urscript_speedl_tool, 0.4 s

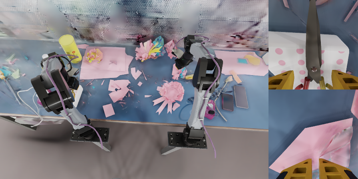R 314 846 616, -9 99 13, 86 1 52, 4. L -370 809 436, 1 100 1, 97 0 -23, 45. Camera 876, 1 89 46, 100 -1 0

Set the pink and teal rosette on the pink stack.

speedl(in_tool([0.004, -0.058, -0.114, -0.02, -0.11, 0.30]), a=5) # right
rq_move(250) # right
speedl(in_tool([0.074, 0.077, -0.068, 0.00, 0.54, 0.22]), a=5) # left
rq_move(131) # left
